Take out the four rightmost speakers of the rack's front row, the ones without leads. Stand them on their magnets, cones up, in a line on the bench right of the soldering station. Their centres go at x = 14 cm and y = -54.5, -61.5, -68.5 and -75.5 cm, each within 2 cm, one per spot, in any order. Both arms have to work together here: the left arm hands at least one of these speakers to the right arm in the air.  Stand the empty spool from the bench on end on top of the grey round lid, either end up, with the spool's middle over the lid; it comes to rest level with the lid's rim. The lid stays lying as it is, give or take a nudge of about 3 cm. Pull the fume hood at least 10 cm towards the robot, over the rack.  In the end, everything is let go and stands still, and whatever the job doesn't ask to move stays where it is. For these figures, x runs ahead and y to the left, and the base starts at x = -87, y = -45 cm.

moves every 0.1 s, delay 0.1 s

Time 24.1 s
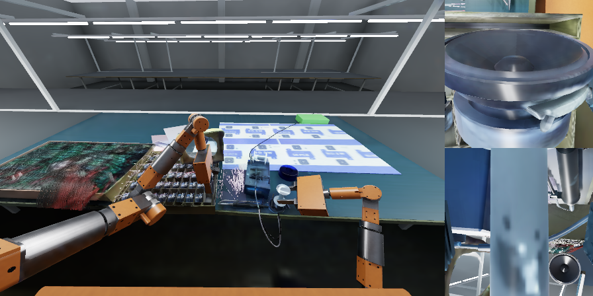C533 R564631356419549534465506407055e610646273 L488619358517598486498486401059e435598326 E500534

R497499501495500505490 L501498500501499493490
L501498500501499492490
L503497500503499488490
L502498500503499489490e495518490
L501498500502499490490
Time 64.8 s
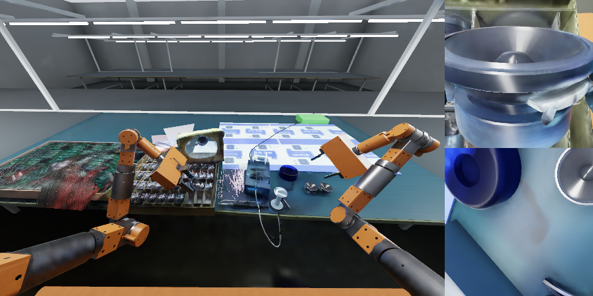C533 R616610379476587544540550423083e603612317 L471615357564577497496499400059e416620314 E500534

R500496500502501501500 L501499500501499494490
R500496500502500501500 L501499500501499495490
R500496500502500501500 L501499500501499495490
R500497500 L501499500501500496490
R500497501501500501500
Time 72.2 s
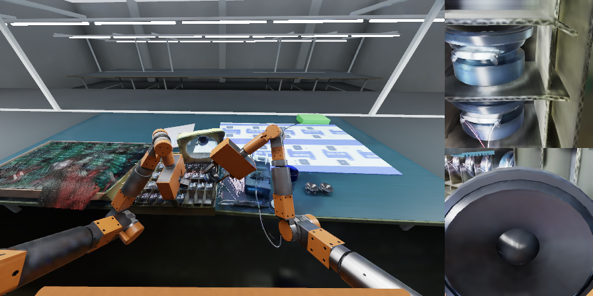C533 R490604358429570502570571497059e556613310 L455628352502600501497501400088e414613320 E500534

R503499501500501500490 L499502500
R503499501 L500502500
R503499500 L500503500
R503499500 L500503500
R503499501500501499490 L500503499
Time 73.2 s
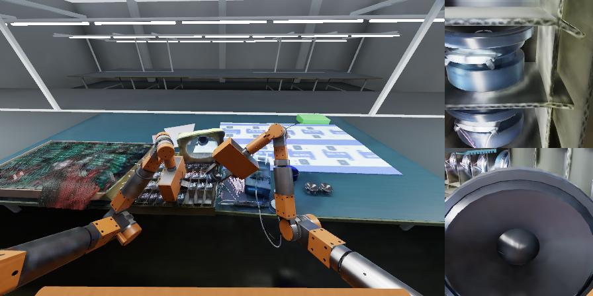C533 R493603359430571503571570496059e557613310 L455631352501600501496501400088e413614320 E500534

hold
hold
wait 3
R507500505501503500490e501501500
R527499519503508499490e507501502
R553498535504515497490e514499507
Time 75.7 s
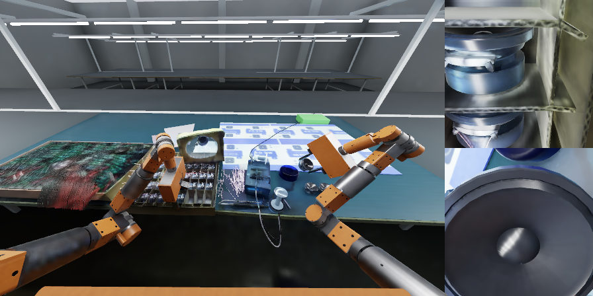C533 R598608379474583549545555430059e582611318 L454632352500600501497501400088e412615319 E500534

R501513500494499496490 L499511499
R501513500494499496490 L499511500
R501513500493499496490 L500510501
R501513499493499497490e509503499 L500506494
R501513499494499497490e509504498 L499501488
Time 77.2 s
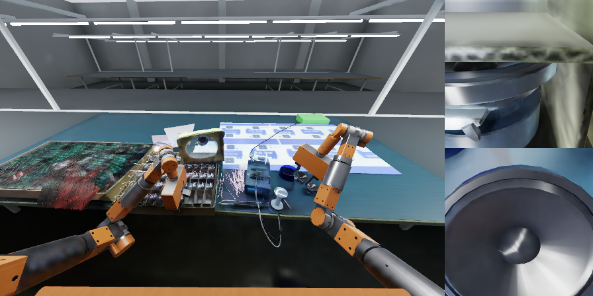C533 R599629378491599514558517420059e587613318 L454644352501600501497501400089e408621314 E500534

R501513500494499496490 L500514499
R500512500494499497490 L499514499
R500512499494499497490e506500501 L501508497
R501513500495500497490e506501500 L504502495
R502513500496500497490 L503500497
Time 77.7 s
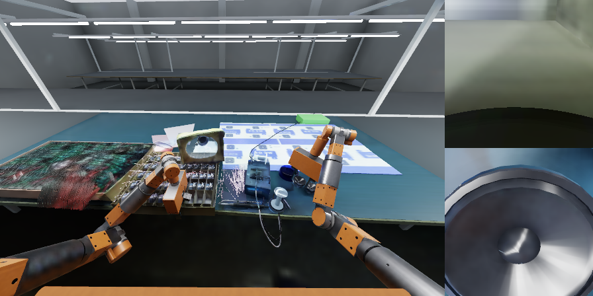C533 R599637378498600503560504420059e588613317 L455649352500600502498502400089e407623312 E500534

R501513499496499498490 L501500498
R500513499 L500495498499500500500
R500513500 L500489498498500500500
R500513500 L501487499497500500500
R500513499 L501487500
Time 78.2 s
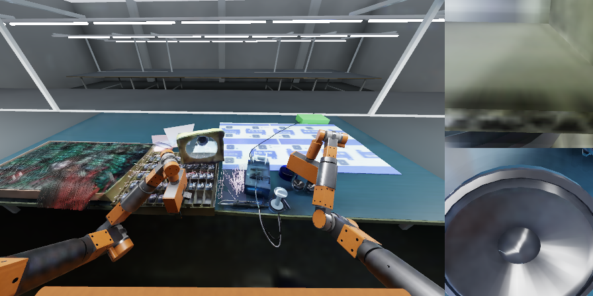C533 R600643378500600501561501421059e588615316 L455646351500600499499499400090e408621314 E500534

R500510499 L501487500497501500500
R500508499 L501487500496501500500
R500505500 L501487500496500500500
L501487500496500500500
R500500500500501500515 L500488500495500500500
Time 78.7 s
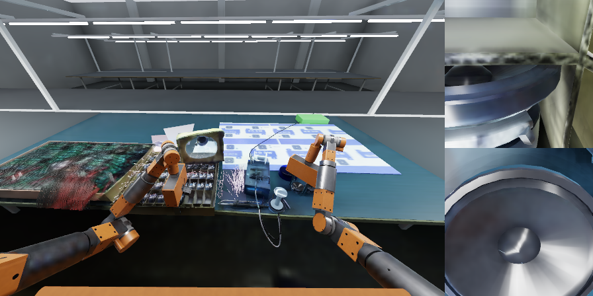C533 R600646378500600500561501420059e588617315 L455640351500600492498492400090e412617317 E500534

R500500500500501500515 L501488500494501500500
R500500500500500500512 L501488500494501500500
L501488501494500500500
R500494500 L500494503496500500484
R500488500 L500499506499501500484
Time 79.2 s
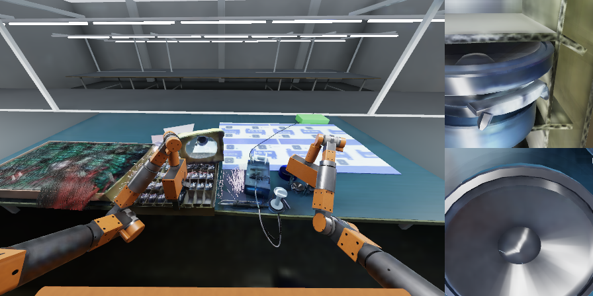C533 R600646378499600500560500420073e588616316 L455634352500599483499483401084e415612321 E500534

R500486501 L500501508500501500467
R500486500 L501501508500500500473
R500486500 L500501507500500500460
R501486501502500501500 L500501505499501500460
R500485501503500502512 L500494504500500500460
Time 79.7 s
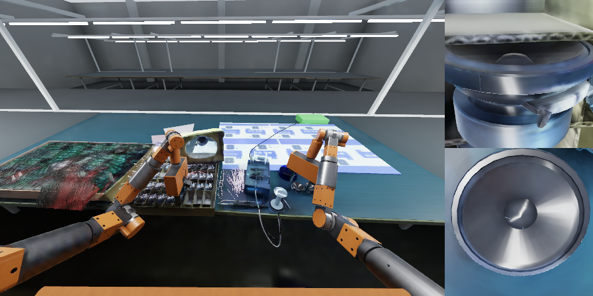C533 R599639378499600501560502420073e588613317 L455635355499598481498481402059e415609322 E500534

R500485501503501502512 L500488503500500500460
R500486501505501502500 L500486502
R500486500505501503500 L501486502
R499486500506501503500 L501486501
R499486501506501503500 L500485501
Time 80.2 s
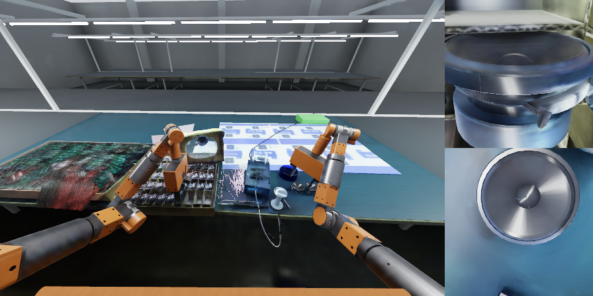C533 R599631379494599510558512420084e588612318 L455629356499598482498482402059e416606324 E500534

R500486500506501504500 L501485501500500499490
R500486500507501504500 L501486501
R499486501507501504500 L502486501502500494490
R499487500507501504500 L503486501503499490490
R500487500507501504500 L503489501503498486490
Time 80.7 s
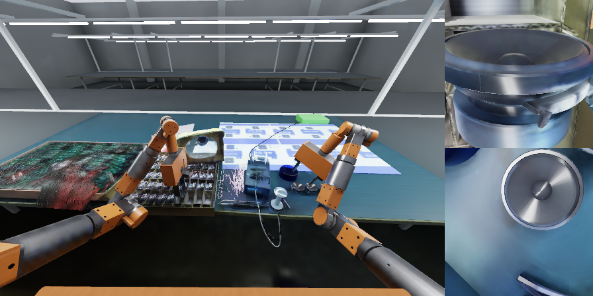C533 R600624379488597523555526421084e588613318 L456621356508598484496484401059e416605325 E500534

R500487500507501504500 L504491501503498483490
R499486500507501504500 L503494500504498482490
R499487500506501504500 L503495500504498482490e486517489
R500492500504501502500e505501500 L502498500502499490490
R500492500503501502500e506501499 L501498500502499491490
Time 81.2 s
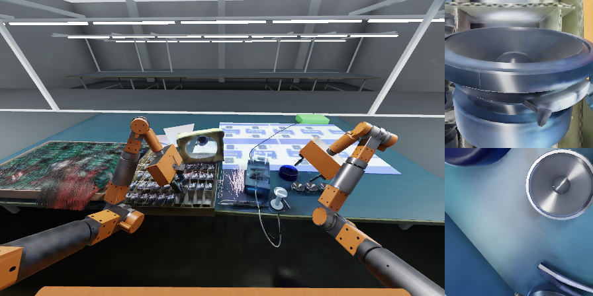C533 R598617379481592533552538424084e588613318 L458618357535593490496491401059e411611321 E500534

R500491500504501502500 L503497500503499488490
R500491501505501502500 L501498500502499489490
R500492500504501502500 L502497500502499489490
R500492500504500502500 L502497500502499490490
R500492500503500502500 L502498500502499491490
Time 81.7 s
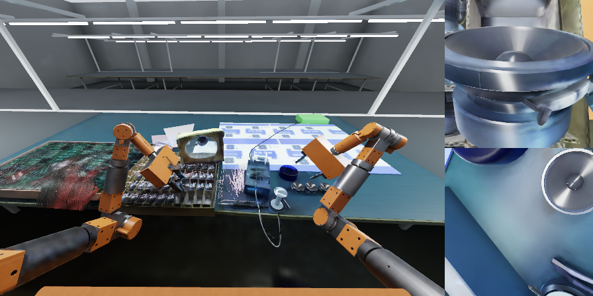C533 R599613379479589540549545426084e589613317 L459616357554584495496496400059e409617317 E500534

R500494500503501502500 L502498500502499492490
R500494500503501502500 L501498499501499492490
R499494500502500502500 L501498499501500493490
R499495500502500501500 L501499500501500494490
R500495500503501501500 L501499500501499494490
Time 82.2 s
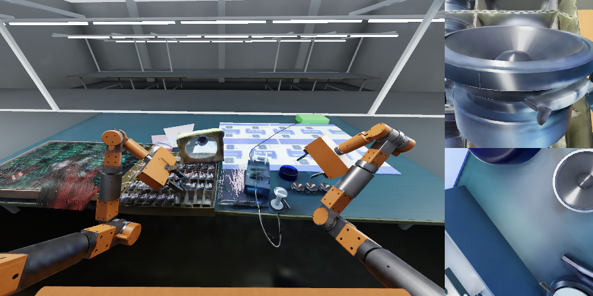C533 R599610379477587544548550428084e589613317 L460615357565576497497499400059e409621313 E500534

R500496500e505502499 L501499500501499495490
R500496500502500501500e506501499 L501499500501499495490
R501497500 L501499500501500496490
R500497500501500501500
R500497500502501501500
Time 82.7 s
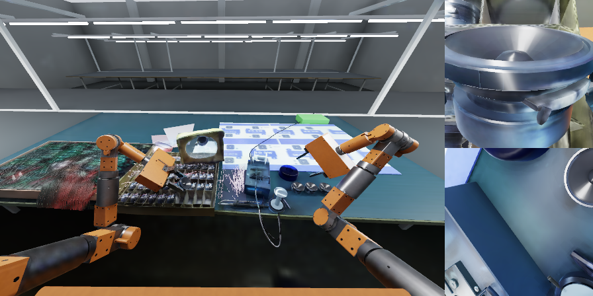C533 R598609379475585547546553429084e589614317 L461614357571571499497501400059e409624311 E500534

R500496500
R500496500501500501500
R500496501502500502500
R500496500
R500496500502500501500e505502499
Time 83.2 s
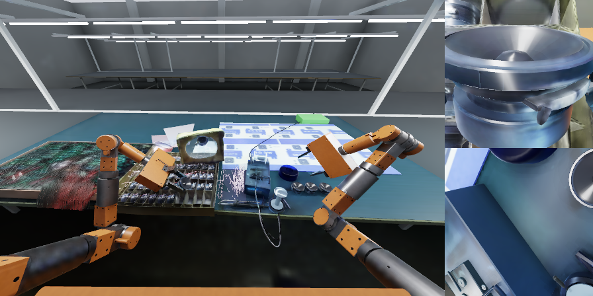C533 R599607379474583550545556430084e589613317 L461614357571571499497501400059e409624311 E500534

R500496500e506502498
hold
hold
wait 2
R491499504501498500500e496500499
R464498512503490499500e487501499
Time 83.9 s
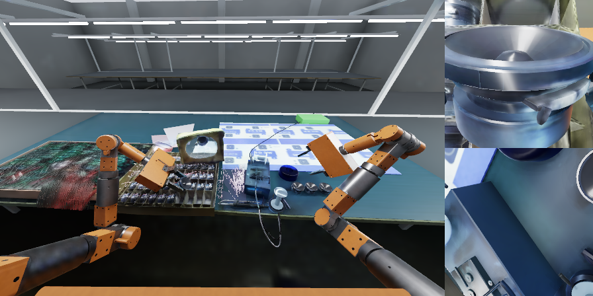C533 R597605379473581552545558432084e587614317 L461614357571571499497501400059e409624311 E500534

R427498519504481499500e476500498
R392498519504473500500e467499497
R364500510504468501500e460498495
R347502493503466503500e456498493
R341505472501465505500e455497490
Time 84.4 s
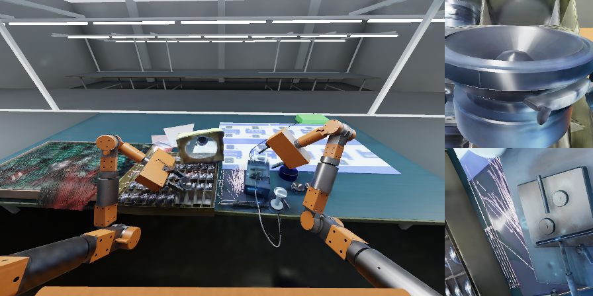C533 R537605386448576538569564467084e573613315 L461614357571571499497501400059e408624311 E500534

R348507454499468506500e456496489
R366509443496472506500e460496488
R391509441495477505500e467495489
R422508450496484503500e476496491
R456505469497491501500e485497494
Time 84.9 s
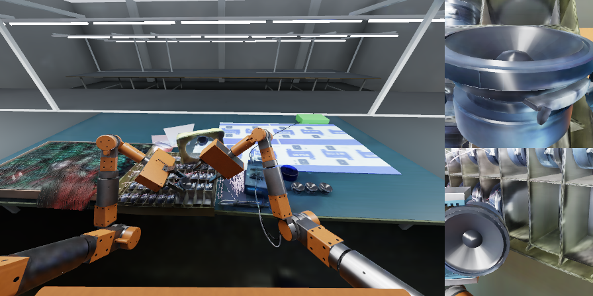C533 R472609359429571504570571497084e555612310 L461614357571571499497501400059e408624311 E500534

R484502488499496500500e494498498
R497500498
hold
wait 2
R495502500
R490505500
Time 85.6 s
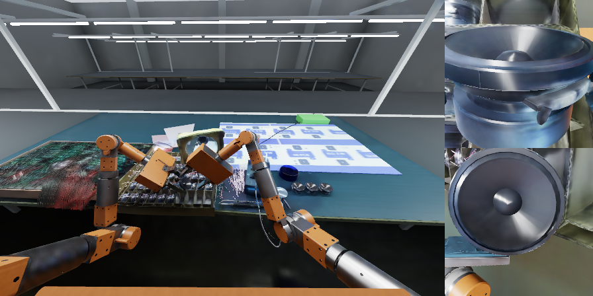C533 R467609357429570501570571498084e551611309 L461614357571571499497501400059e408624311 E500534

R489507500500500500492
R490507499500500500492
R490507499499500500495
R490508500
R491509500
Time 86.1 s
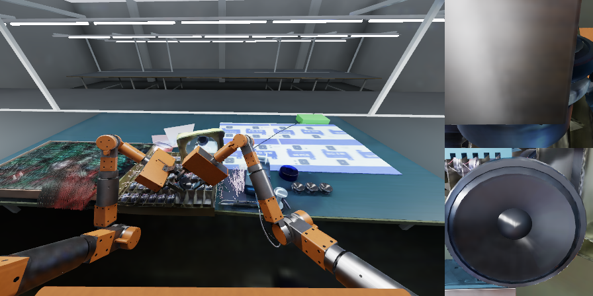C533 R462613357429570501570571498077e550612308 L461614357571571499497501400059e408624311 E500534

R491509500
R495505499500500500492
R499501499500500500492
R500500500500500500460
R500500500500500500460
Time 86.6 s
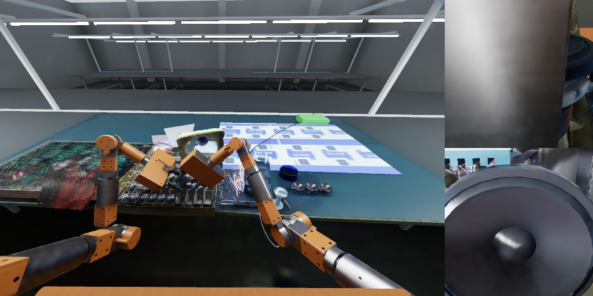C533 R460616357429570501570571498061e549612307 L461614357571571499497501400059e408624311 E500534

R500500500500500500460
R500500500500500500460
R500500500500500500460 L500500500500500500531
R500500500500500500460 L500500500500500500531
R504496500 L495502500500500500525
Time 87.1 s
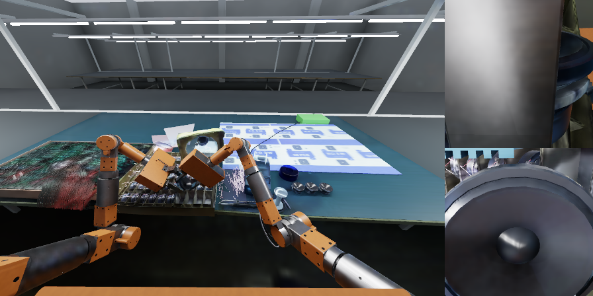C533 R460616358429570502570571498059e549612307 L461614357571571499497501400076e408624311 E500534

R508491500 L490503500500500500513
R510489500 L487502500
R509491500 L487501501
R505494501 L492500501
R505495501 L494498500
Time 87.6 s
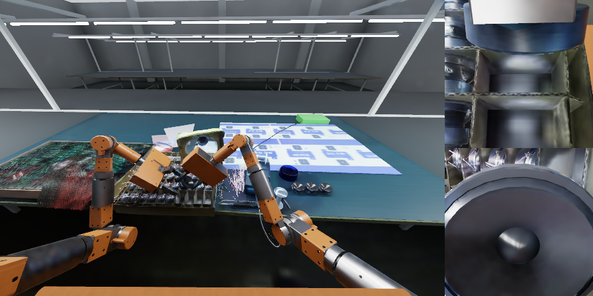C533 R463612356429571501571571498059e550611308 L456615357571570499498501400088e405624310 E500534

R508494500 L492497500
R507494501 L492496501
R506494501 L493496501
R506495500 L494496500
R506496500 L494496500
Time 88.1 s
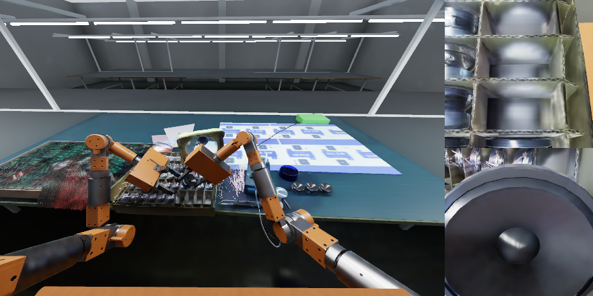C533 R467609356429570501570571498059e551611309 L452614357571570499497501400088e403623311 E500534

R505496500 L494497500
R505496500 L495497500
R505497501 L496497501
R504497501 L496497501
R504497500e496500498 L496498500
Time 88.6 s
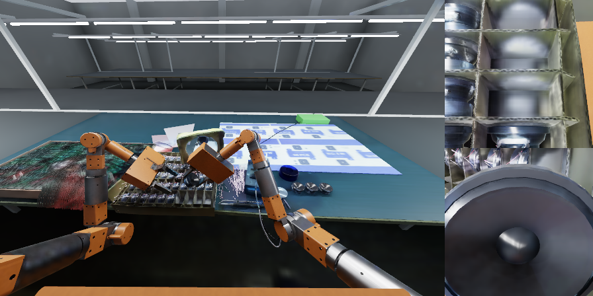C533 R469608356429570501570571498059e552611309 L450612357571570499497501400088e402622311 E500534

R503497500e496500497 L497498500
R502497500 L497498500
R502498500 L497498500
R502498500 L498499500
R503498500 L498498500
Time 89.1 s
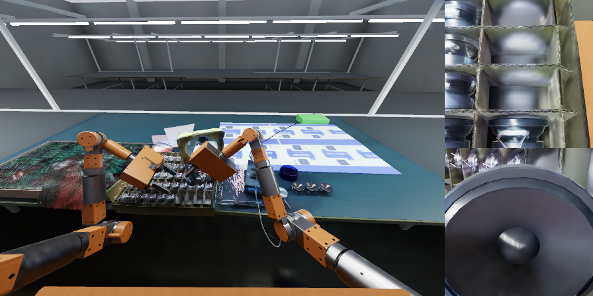C533 R471607357429571501571571498059e552611309 L448611357571570499497501400088e401621312 E500534

R503498500 L497498500
R503498500 L497498501
R503498500 L497498501
R503498500 L497498500
R503498500 L497498500
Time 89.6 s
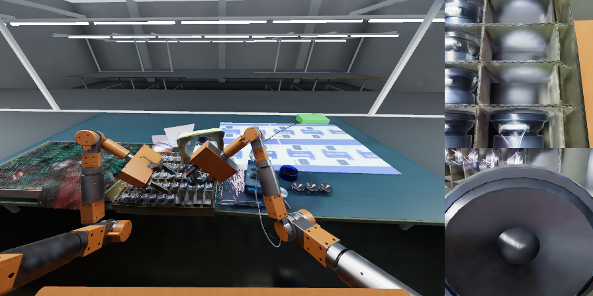C533 R473606356429570501570571498059e552611310 L447610357571570499497501400088e400621312 E500534

R503497500 L497498500
R502498501 L498499500
hold
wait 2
R503498503501501500490e500500500
R515496513503505499490e502500501
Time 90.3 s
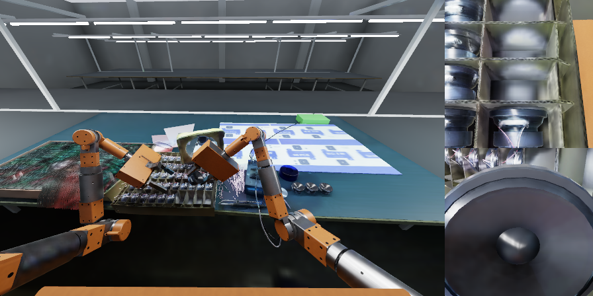C533 R474605357429570501570571498059e553611310 L446610357571570499497501400088e399620313 E500534

R532493526504510498490e505500502
R549490536505514498490e508500504
R565488542505518497490e510500504
R580489544504523497490e511499505
R592491541503526497490e512500505
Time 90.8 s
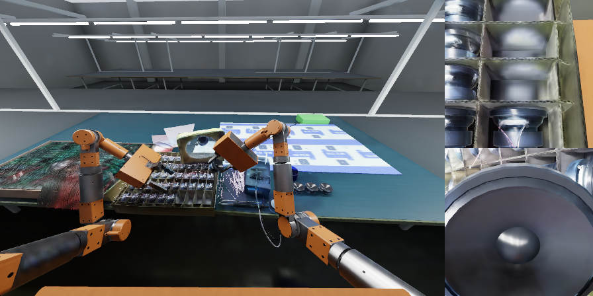C533 R503600376438573528572568483059e557610312 L446610357571570499497501400088e399620313 E500534

R601495533500528497490e513500505
R603499522497529498490e514499506
R604503511495530500490e514500505
R597508500494528501490e513500504
R584510491493525502490e512500503
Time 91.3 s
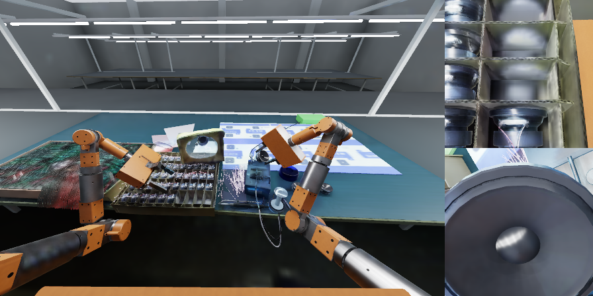C533 R558601386463578550554562443059e563610314 L446610357571570499497501400088e399620313 E500534

R567510487494521503490e510500503
R549509487495516502490e508500502
R528506491497509501490e505500501
R510502497499503501490e502500500
hold
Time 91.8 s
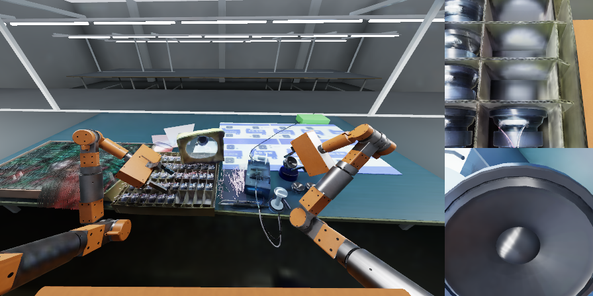C533 R581605381473581552536558427059e567610315 L446610357571570499497501400088e399620313 E500534

hold
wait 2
R500506500497499498490 L503497504501499503500
R500512500495499497490 L506494508502498505500
R500513500494499496490 L507492510503498505500
R501513499494499496490 L507492510503498504500
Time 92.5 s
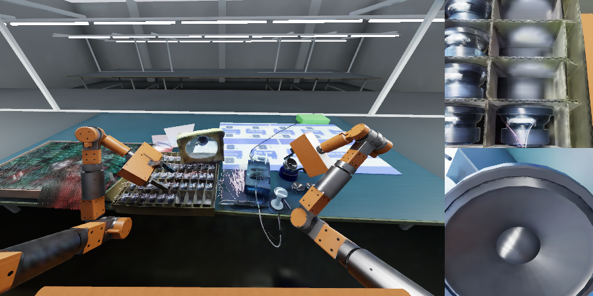C533 R581609381475585546539553424059e568611315 L447608360567575502500503400088e400618315 E500534

R501513499494499496490 L507493509503498505500
R500513500494499496490 L508493509503497505500
R500513500494499497490 L508492509503497505500
R500513499494499497490e509503501 L507492509503498505500
R501513500494499496490e510503501 L507492509503498505500
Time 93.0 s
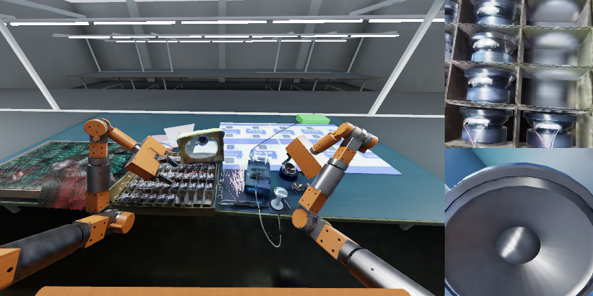C533 R581616380480591536543541420059e570612315 L451605365559580510504509400088e403613319 E500534

R502514500493499496490 L508492509503498505500
R501513500493499496490 L508492510502498505500
R500513500494499496490 L507492510502498505500
R500513500494499497490 L507492509503498505500
R500513499494499497490 L508493509503498505500
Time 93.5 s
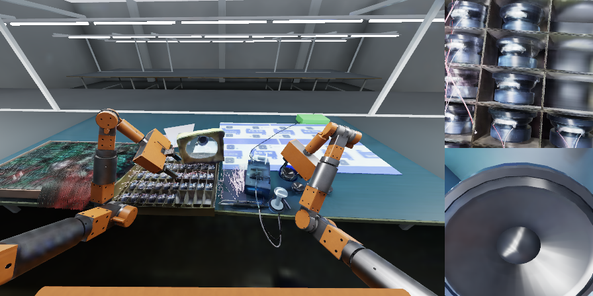C533 R581624380486596524548528417059e572612316 L455601370551585516508514401088e405607323 E500534

R501513499494499496490 L508493509503498504500
R501513500494499496490 L507492509503498504500
R501513500494499496490 L507492510503498505500
R500513500494499496490 L508492510503498505500
R500513500493499497490 L508492509503498505500
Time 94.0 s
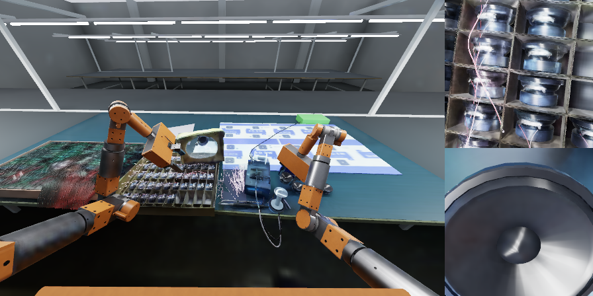C533 R581632380493599512551514415059e573612316 L458597375543588523510520403088e408601327 E500534

R500512499493499497490 L507492509502498505500
R501512500495499497490 L507492509502498505500
R501513500496499497490 L507492510503498505500
R500514499496499497490 L508492510503498505500
R500513499496499498490 L508492509503497505500
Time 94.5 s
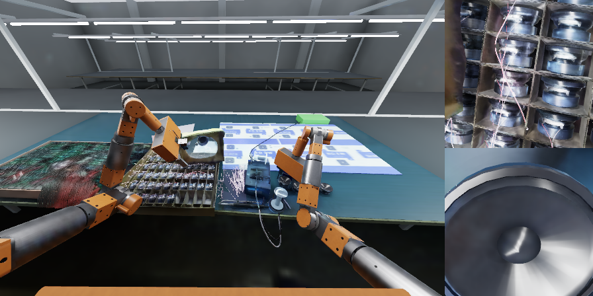C533 R582638380498600503553504415059e574612316 L462594380533590528512526404088e412594330 E500534

R500513500 L508492509503497505500
R500513500 L507493509503498505500
R500513499 L507492509503498505500
R500513499499500499490 L507492509502498505500
R500511500 L508492509502498505500e515489503
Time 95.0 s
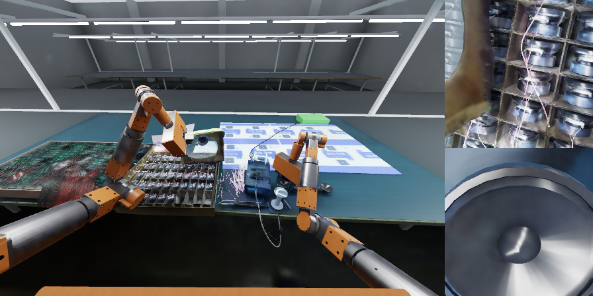C533 R582645380499600500554501416059e574614315 L466590385523591534514532406088e416588332 E500534

R500508500 L508492509503498505500e516490502
R500504500 L509492508503498505500
L507492509503498505500
R500501499500500500515e505502500 L507492509503498505500
R500501499500500500515e505502500 L507492509502498505500
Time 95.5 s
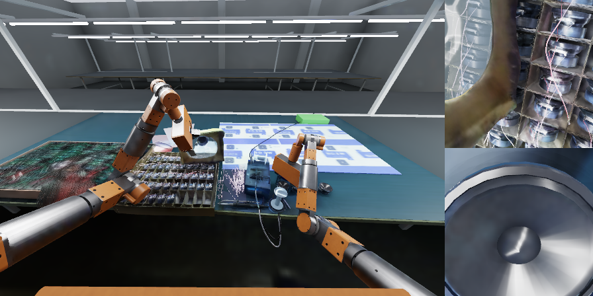C533 R582647380499600501554501416061e574615314 L469586390513591540515538409088e422582334 E500534

R501501499499501500512 L508492509502498505500e518490500
L508492510503498505500e519492499
R499494500 L509493509503498504500
R500489500 L507493509503498505500
R500486501 L507493510502498505500
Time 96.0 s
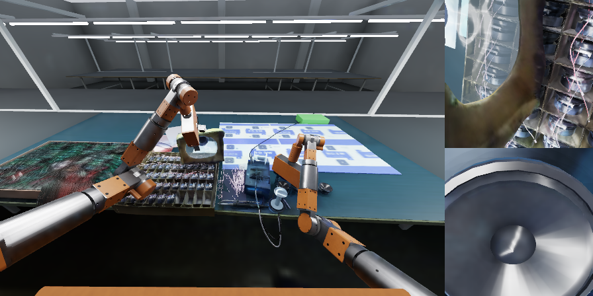C533 R582646379499600500553500415073e575614315 L473582395503589545515544411088e430576334 E500534

R500486501 L506493511502498505500
R501486500 L505493511503498504500e517493497
R502486500 L505494511503498504500e519495496
R504486501 L506497511501499503500
R505486501 L504497513501499503500
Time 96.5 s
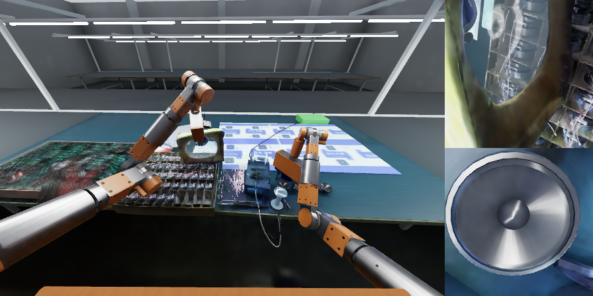C533 R582639380499600500553500415073e575611318 L476580402494587548516548414088e436571334 E500534

R506486500 L501498513502499503500
R506487500 L500500513e509497498
R507488501 L498502513e509499497
R507488500 L499504512
R508488500 L497505512
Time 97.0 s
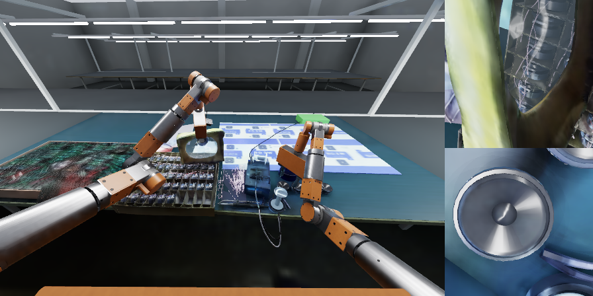C533 R585632379499600500553500415073e578607320 L475580409492586550515550415088e439569333 E500534

R508488500 L496505511
R509488501 L497507510
R509489501501500500500 L497509510e506503498
R510490501502500500500 L498510509e507506497
R510490501 L500512506
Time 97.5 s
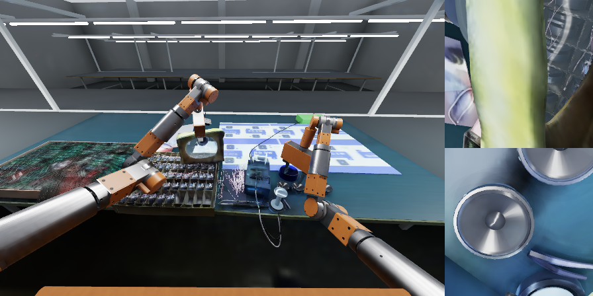C533 R590627380499600501553501415073e581605322 L474583415492586550515551415088e439569333 E500534

R511491501502500500500 L499512506
R511491502503500500500 L499513507
R512492502504500500500 L499513507
R512493502504500500500 L498512506
R513495502503500500500 L498507503500500501460
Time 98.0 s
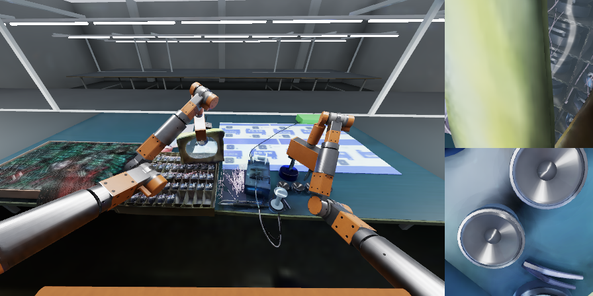C533 R596622381500600507553506416073e585604323 L474590418492586550515551415088e439571332 E500534

R513495502504500500500 L500502501500500501460e506502498
R513495502505501500500 L501500500500500500460e507501498
R514496503505501500500 L502500499500500500460
R514496503505500500500 L500500500500500500460
R513496502504500500500 L500500500500500500460
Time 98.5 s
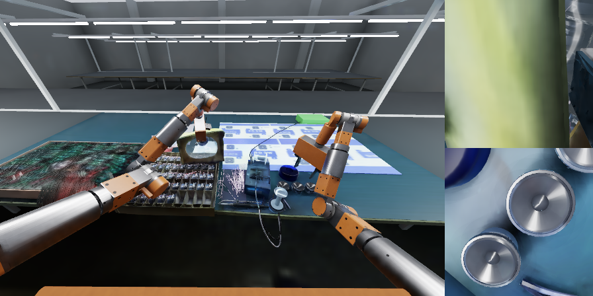C533 R603619382500599516553514417073e589606322 L473590419491586551515551416045e440573332 E500534

R512497502504500500500 L499500494500500500460
R513497503505500500500e513505497 L497500489500500500460
R514496503505500500500e514505497 L497501488
R515496502505501500500 L497501487
R513496502505501500500 L496501487
